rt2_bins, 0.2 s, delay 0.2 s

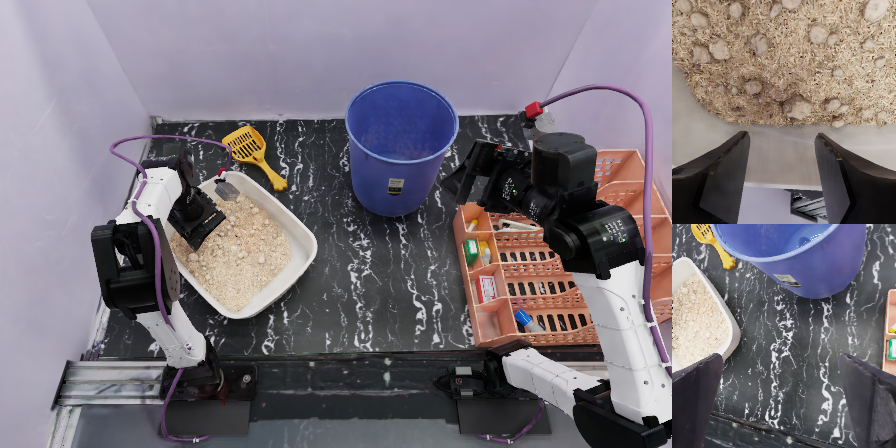R 250 -194 375, 82 31 -48, 13 -92 -38, 86. L 311 372 82, 8 -2 -100, -70 -71 -5, 47. Camera -182 27 972, 51 1 -86, 0 -100 -1

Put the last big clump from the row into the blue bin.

0 128 128 128 128 128 128 0 128 129 128 129 127 128 113
